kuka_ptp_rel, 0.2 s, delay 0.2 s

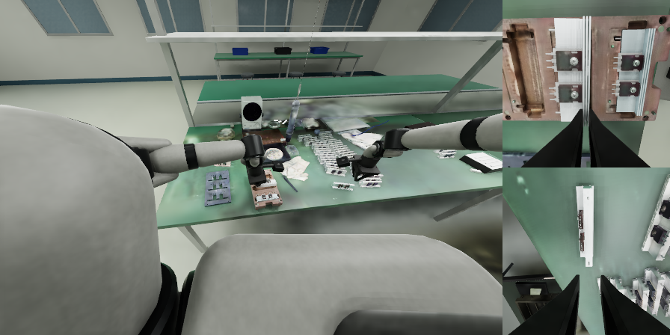R joints -78 51 -101 -64 19 9 -50, 473 -418 81, 0 -8 -100, 99 -17 2, 20. L joints -52 33 -69 -113 14 71 -39, 437 28 78, 5 -14 -99, -99 -16 -3, 5. Torso joints 572. Base. Camera 62 59 567, 70 0 -72, 0 -100 0

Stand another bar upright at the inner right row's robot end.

R: PTP_REL {A1 -0.74, A2 -1.33, A3 1.23, A4 0.00, A5 2.59, A6 2.55, A7 -4.60}
R: GRIP(22.1)
L: PTP_REL {A1 -0.59, A2 0.00, A3 -2.16, A4 -1.31, A5 -2.91, A6 -1.72, A7 1.81}
L: GRIP(0.0)
